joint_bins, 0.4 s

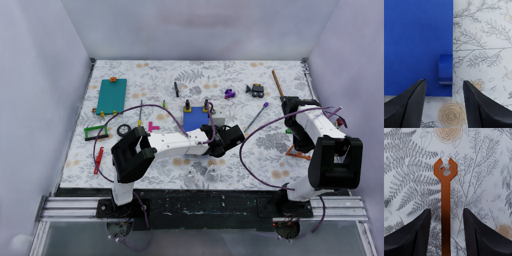R joints -2 85 56 -71 44 104, 209 -405 93, -15 -69 -70, -98 21 0, 31. L joints -67 109 80 -42 -41 -58, 241 -34 83, 70 2 -71, -1 -100 -4, 36. Camera -194 36 937, 50 1 -86, 0 -100 -1

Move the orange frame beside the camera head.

128 127 127 128 128 127 0 128 128 128 128 128 128 100
